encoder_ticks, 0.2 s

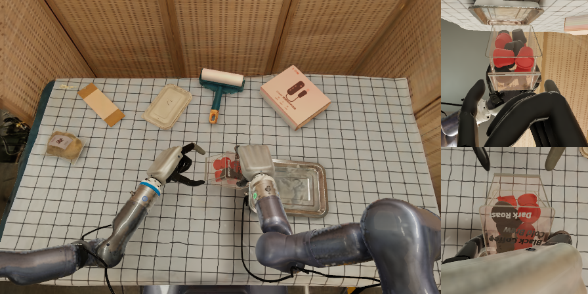R joints 86 -83 6 -104 10 70 -36, 444 -60 135, -1 39 -92, 100 3 0, 68, tips -2 86 131, -8 142 144, -23 81 103, -33 82 79, -50 83 72. L joints -45 -92 -21 -92 49 50 4, 444 48 151, 4 -97 -22, 100 5 -1, 75, tips 21 79 133, 35 140 144, 35 78 87, 45 82 71, 57 84 57. Camera 223 -8 857, 37 0 -93, 3 -100 1
3030,1107,2113,859,2160,2843,1641,68,-2,86,131,-8,142,144,-23,81,103,-33,82,79,-50,83,72,1538,1006,1807,999,2602,2621,2093,75,21,79,133,35,140,144,35,78,87,45,82,71,57,84,57

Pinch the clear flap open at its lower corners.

3030,1108,2113,859,2160,2843,1641,22,-2,85,131,-8,142,144,-23,81,103,-33,82,79,-50,83,72,1550,1014,1812,1002,2621,2614,2081,54,20,82,131,35,136,144,35,78,87,45,82,71,57,84,57
